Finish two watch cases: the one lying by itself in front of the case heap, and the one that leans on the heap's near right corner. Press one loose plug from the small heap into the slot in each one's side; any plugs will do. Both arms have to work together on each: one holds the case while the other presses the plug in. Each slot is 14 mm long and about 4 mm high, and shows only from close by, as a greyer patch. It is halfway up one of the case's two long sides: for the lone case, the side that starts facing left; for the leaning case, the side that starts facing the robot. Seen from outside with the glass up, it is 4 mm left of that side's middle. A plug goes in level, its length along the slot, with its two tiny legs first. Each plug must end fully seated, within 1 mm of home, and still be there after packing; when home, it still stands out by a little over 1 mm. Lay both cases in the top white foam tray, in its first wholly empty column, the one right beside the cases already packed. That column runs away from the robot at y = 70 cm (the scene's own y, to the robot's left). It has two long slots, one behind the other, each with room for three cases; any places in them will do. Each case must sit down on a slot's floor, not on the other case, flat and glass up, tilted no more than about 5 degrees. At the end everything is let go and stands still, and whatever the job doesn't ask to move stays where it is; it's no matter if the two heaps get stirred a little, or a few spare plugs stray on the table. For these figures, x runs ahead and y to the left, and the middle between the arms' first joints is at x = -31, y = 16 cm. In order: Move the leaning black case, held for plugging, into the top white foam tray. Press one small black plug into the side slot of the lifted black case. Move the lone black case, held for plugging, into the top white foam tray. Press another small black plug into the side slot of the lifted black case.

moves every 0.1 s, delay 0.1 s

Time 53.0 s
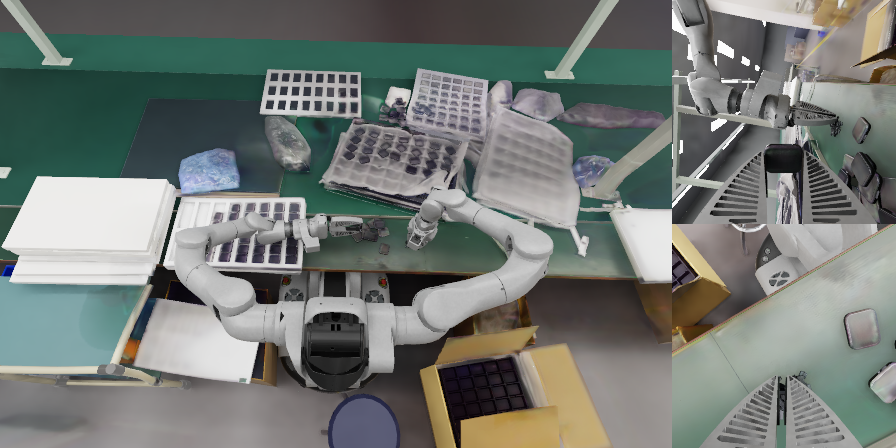C562 R578827396499600500414499550007e621714329 L524793402600502509500598482043e398729359

R486476503500493511500
R483481504500493515500
R480485503501493517500e501497497
R480490501502493518500e501499497
R480490501502493518500
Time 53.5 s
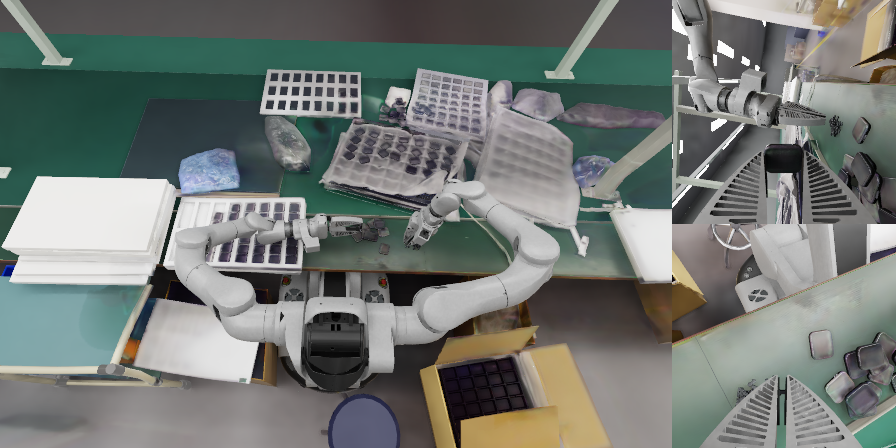C562 R568818397475597499411477541007e622713327 L524793402600502509500598482043e398729359

R482493499502494517500
R481498494501494517500
R480500491501495518500
R479500490501496518500
R479500489501498518500
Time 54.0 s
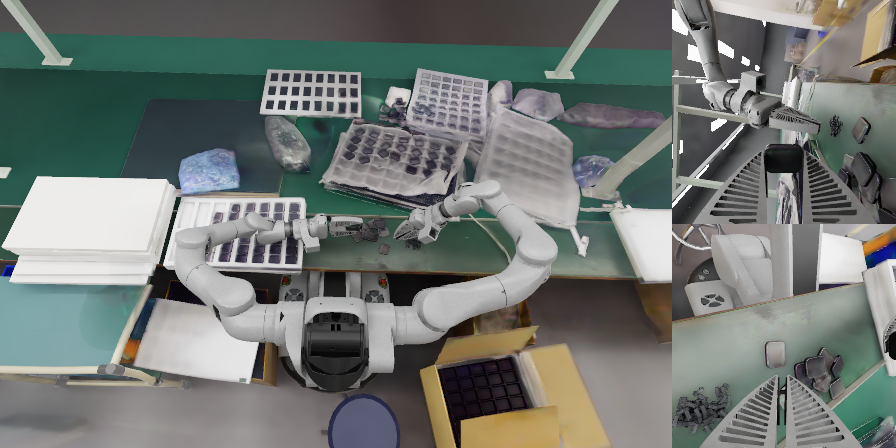C562 R557812399445583502421447529007e622716327 L524793402600502509500598482043e398729359

R479500488500498519500
R480499488500499519500
R480499487500500518500
R480497486501500518500
R482496486501500518500
